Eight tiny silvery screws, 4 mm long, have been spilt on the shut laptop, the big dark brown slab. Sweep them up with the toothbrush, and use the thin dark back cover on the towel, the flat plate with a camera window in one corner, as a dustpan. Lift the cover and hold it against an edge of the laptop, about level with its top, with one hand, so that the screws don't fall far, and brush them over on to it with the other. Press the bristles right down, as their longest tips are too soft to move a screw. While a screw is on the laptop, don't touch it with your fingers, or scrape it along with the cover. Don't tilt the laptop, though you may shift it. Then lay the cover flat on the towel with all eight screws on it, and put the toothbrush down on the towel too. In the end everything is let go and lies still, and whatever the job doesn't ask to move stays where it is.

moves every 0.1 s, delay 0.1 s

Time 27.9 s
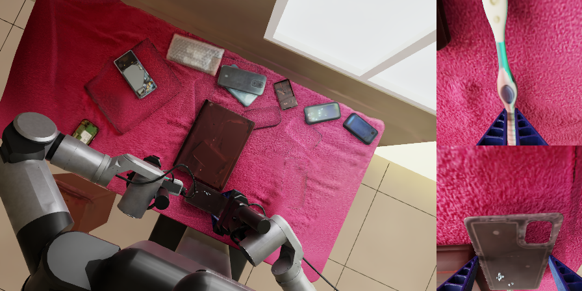C587 R499765217465592516454498411072e561703149 L442768244486598511460504409009e403668259

R501514491 L500504500
R501512493500499499490
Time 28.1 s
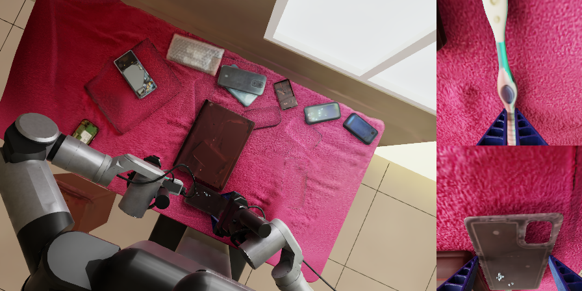C587 R499767216465592517454499411072e561702147 L442769244486598511460504408009e404668259

R501508496
R500506496
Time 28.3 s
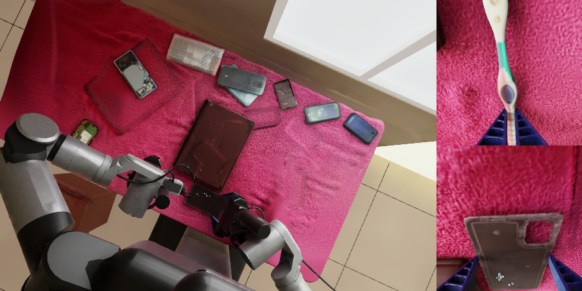C587 R499769215466592517455500411072e561702146 L442769244486598511460504409009e404668259

R500503497
R500502497
